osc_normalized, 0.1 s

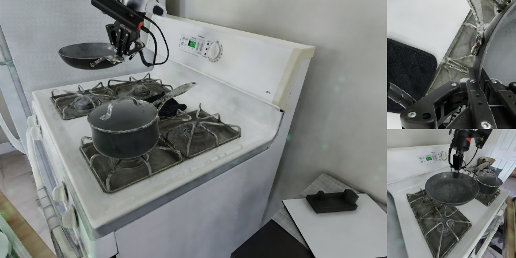R 521 178 224, -12 37 -92, -28 88 39, 8. Camera 65 -472 437, 68 51 -52, 62 -78 5

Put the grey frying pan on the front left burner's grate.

[-0.005, 0.046, -0.032, 0.001, 0.002, 0.010, 1.00]
